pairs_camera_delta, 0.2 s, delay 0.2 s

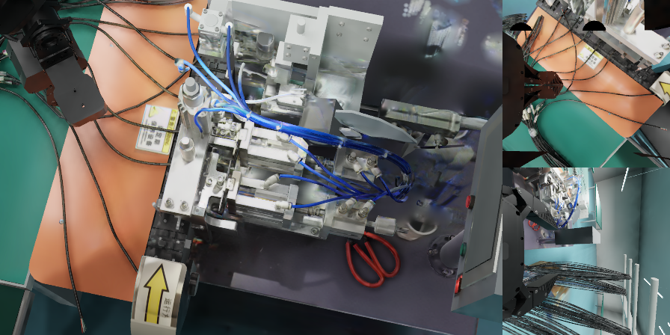R 295 280 846, 33 -81 50, 94 32 -10, 108. L -251 -100 1149, -2 24 97, -89 45 -13, 0. Camera 1114, 0 -28 -96

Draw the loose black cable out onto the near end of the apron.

L: position x=+0 y=+7 z=+22 rotation rx=+0.0 ry=-0.1 rz=+0.0
